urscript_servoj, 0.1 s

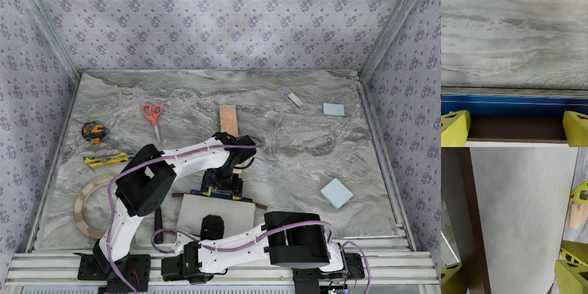R joints 93 117 74 -58 42 17, 93 23 48, 68 -11 -72, 72 -11 69, 65. L joints -53 123 91 -65 7 -43, 215 -2 31, -17 3 -99, -14 -99 -1, 70. Camera -144 3 971, 49 0 -87, 0 -100 0
servoj([1.6184, 2.0438, 1.2951, -1.0189, 0.7415, 0.2939]) # right
rq_move(76) # right
servoj([-0.9326, 2.1537, 1.5920, -1.1307, 0.1149, -0.7519]) # left
rq_move(63) # left

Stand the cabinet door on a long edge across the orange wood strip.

servoj([1.6330, 2.0435, 1.3593, -1.1833, 0.8880, 0.3684]) # right
servoj([-0.9327, 2.1568, 1.5928, -1.1060, 0.0992, -0.7450]) # left
rq_move(62) # left
